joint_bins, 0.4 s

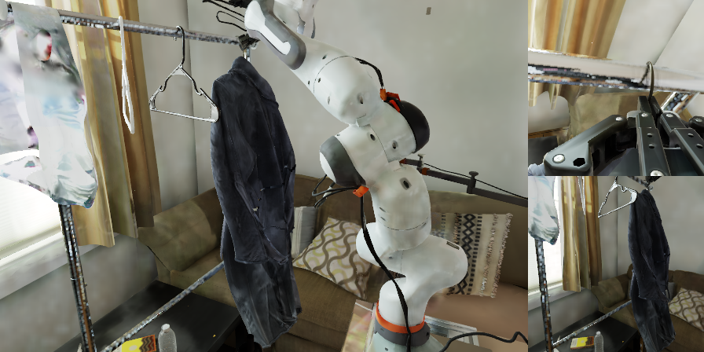R joints -101 -36 48 -84 47 129 144, 571 -216 1166, 81 -47 -36, -37 -87 31, 5. Camera -7 840 1078, 41 -87 -28, -90 -43 0

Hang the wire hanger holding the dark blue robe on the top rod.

128 129 128 130 125 127 129 89
